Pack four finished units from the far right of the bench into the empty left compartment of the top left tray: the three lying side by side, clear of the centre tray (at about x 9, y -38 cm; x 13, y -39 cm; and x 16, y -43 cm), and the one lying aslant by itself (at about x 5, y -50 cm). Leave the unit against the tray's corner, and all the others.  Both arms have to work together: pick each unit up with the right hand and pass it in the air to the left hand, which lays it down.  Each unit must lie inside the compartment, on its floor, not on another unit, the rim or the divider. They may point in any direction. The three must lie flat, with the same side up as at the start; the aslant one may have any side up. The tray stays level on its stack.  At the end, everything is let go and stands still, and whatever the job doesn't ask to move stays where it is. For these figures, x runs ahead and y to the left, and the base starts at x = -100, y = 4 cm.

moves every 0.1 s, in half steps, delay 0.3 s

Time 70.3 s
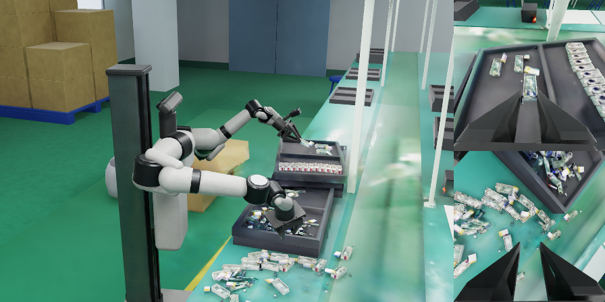C520 R538682565516593534590472535034e444619550 L578677765577559478472500404027e470680751

R475526449494498499500 L497524504
R480538454492498499500 L494520503
R484552456489496495500 L490524503
R488544469494498497500 L491522505
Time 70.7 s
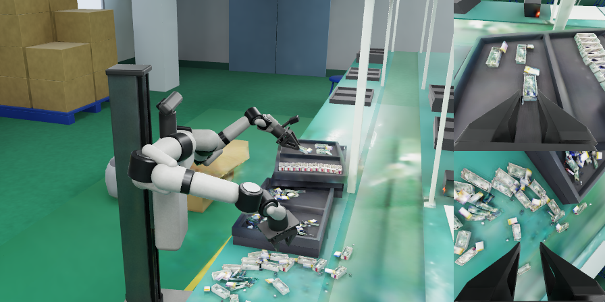C520 R533686554518594529588472537034e442618550 L578683767578559479474499403028e467684749

R493554481496498501500 L494516503498500502514
R504564487494496497500 L496512503498500502512
R503554494 L498506502500500500508
R503548506500498500500 L496492503
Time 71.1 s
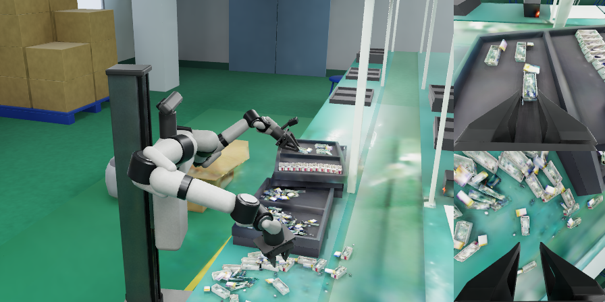C520 R532693548521595524586471542034e442619550 L577685767578558479473501404031e466686749

R511546505498500498500 L494482503
R508536503 L496482501
R503522504 L495468505
R502512500 L494464503
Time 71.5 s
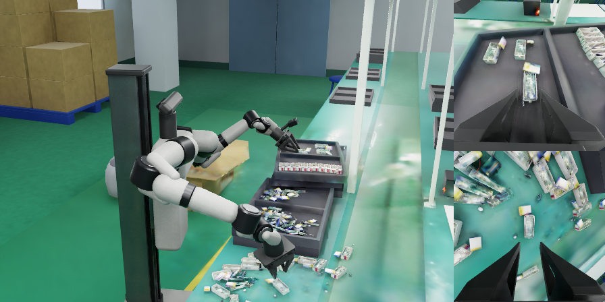C520 R534704548522595522584470545034e444623548 L577686767578559479474499404039e466685749

R502510500 L496458503
R502510500498500500500 L496464499
R502510498 L496470499
R502510500 L498474498
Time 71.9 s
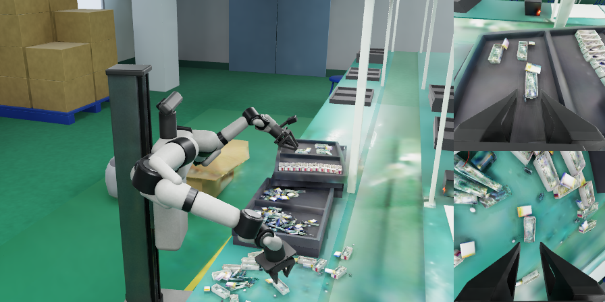C520 R534705549522595522584470545034e445625548 L576682768578560479474500403039e466684750

R500508500 L500476498
R500506498 L498476498
R500504498 L498474498
R500504498 L498474498
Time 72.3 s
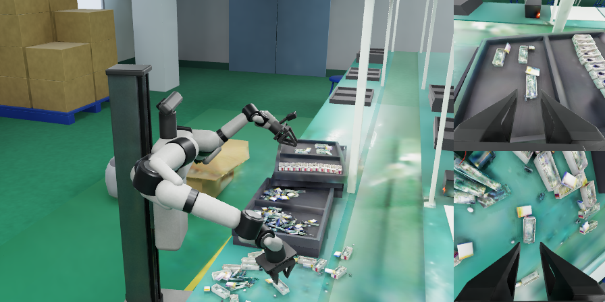C520 R534706549521595522584471545034e445625548 L575678768577560479474500403039e467682751

R500504498 L498480498
L498486498
L500492498
L500492498
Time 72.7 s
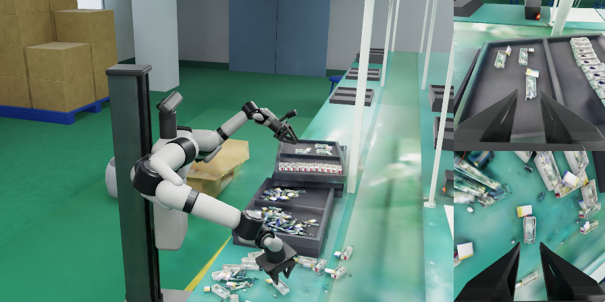C520 R534707549521595522584471545034e445625548 L575676768578560479474500403039e467681751

L500492498
L500492498
L500492498
L500494498
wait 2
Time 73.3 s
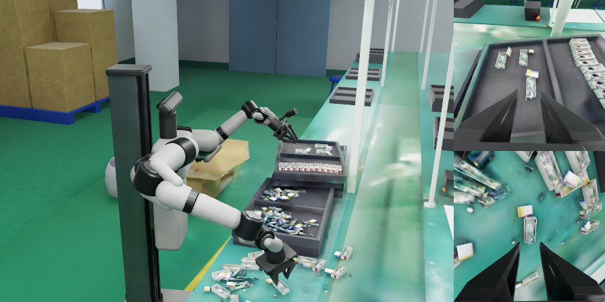C520 R534707549521595522584471545034e445625548 L575675768578559479474500403039e467681751

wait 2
R504514503 L497494490496502499500
R511524507500504500500 L493488479492506497500
R511532511 L489478461485514494500
R509532511 L483474448477518493500
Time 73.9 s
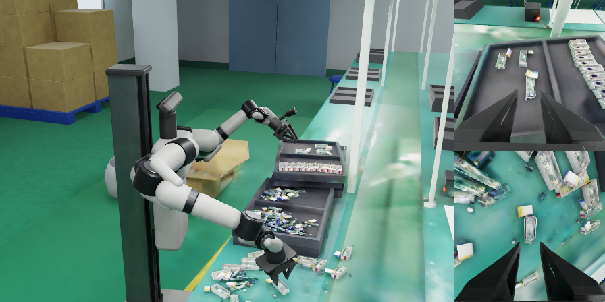C520 R534707548521595521585471545034e446626548 L574674767578559478473499404039e467681751

R507526509 L483472446475520491500
R505518505 L485474449473522491500
R502508502502500500479 L488476453472522490500
R502502500502500500479 L489474459474520489500
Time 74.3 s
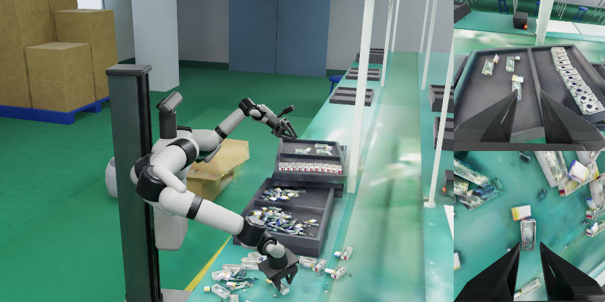C520 R537714550521595521585471544034e447630547 L571667756576550458460486410039e467682750

R500500500500500500490 L489478465475518491500
R498498502500498500491 L491478465475520491500
R498482502500498500491 L494478467474520489500
R498466502500498500491 L494480467475518491500
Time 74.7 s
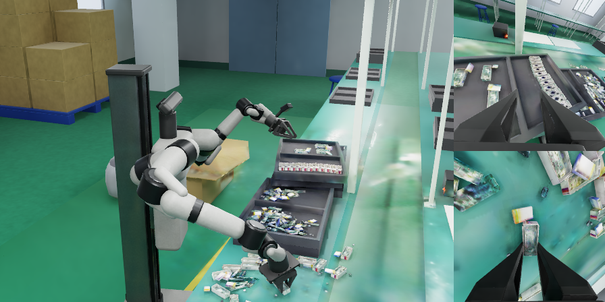C520 R537715550522595521586471543023e448630547 L568662746571536439445473421039e468684748

R500440502508502503490 L494482469477516491500
R501420504517504508490 L494486469479516493500
R504432499515504506490 L497494478483512496500e500504498
R503438504517504506490 L497492480485512496500e500502498
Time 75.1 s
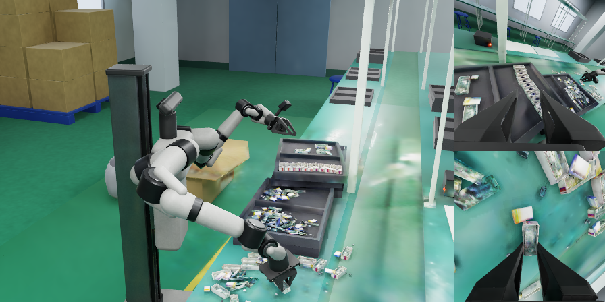C520 R537711551521595524586471541023e448629547 L566657740565523427435467432039e469686747

R498432518523504509490 L500494482485512496500
R502432514521504509490 L500496482485510496500
R508438533521504507490 L497492480483510494500
R505448554523506509490 L497490478483512494500
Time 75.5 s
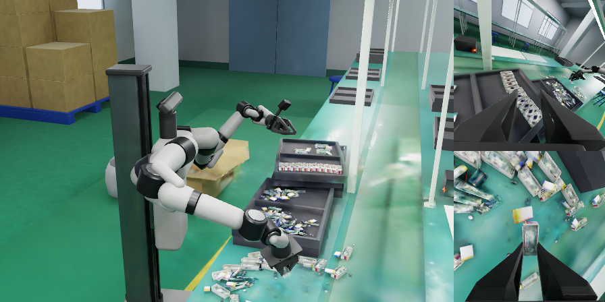C520 R536698551516592536590471533023e447627548 L565654735558512420428462442039e470687745

R503456556521506509490 L497492478485512496500
R502462564521502509490 L498492482487510496500
R505468570519504510490 L498490482485510496500
R506470578521504509490 L499492480485512496500
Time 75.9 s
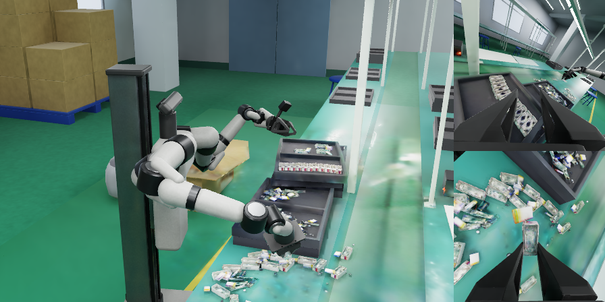C520 R538687559514586550593471524023e447625548 L564652731552502415422459452039e472689744

R503478554515500506490 L500498488490508497500
R503478552513500506490 L501496490489506495500
R503476566517502510490 L498494486487508496500
R503472582521502509490 L498494482485510496500e499504496
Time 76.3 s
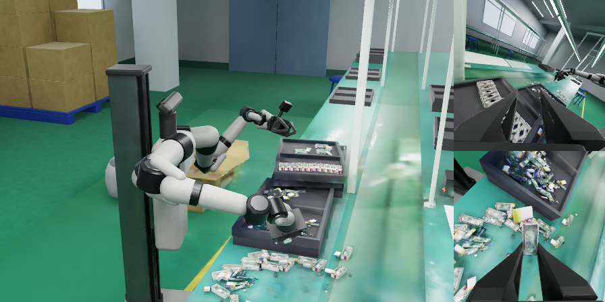C520 R540682571512579560595474517023e447624548 L563650727546494411418458461039e473690742

R501480554515502506490 L500496488490506497500e496500503
R503480554515502504490 L505500491492504499500
R507474566517504506490 L503502490490506499500
R507470584521502507490 L500498486488508498500
